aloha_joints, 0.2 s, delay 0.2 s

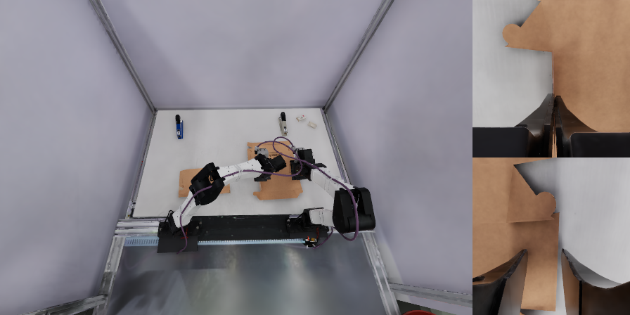R joints 4 74 33 -21 7 -1, 253 -304 23, 45 -8 -89, 4 -99 11, 36. L joints -65 127 104 -54 -24 -64, 239 -95 48, 45 0 -89, 3 -100 2, 2. Camera -140 39 951, 49 -1 -87, -3 -100 0
[-1.139, 2.216, 1.809, -0.950, -0.424, -1.115, 0.02, 0.072, 1.296, 0.576, -0.373, 0.129, -0.009, 0.39]

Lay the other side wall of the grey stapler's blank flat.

[-1.085, 1.984, 1.365, -0.480, -0.311, -1.093, 0.00, 0.072, 1.300, 0.558, -0.373, 0.150, -0.020, 0.40]
